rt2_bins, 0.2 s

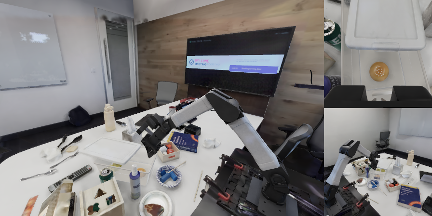R 516 126 156, 54 24 -81, 38 -92 -1, 8. Camera 87 534 648, 62 -71 -34, -75 -66 3

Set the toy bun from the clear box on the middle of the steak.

0 140 137 113 128 127 130 80
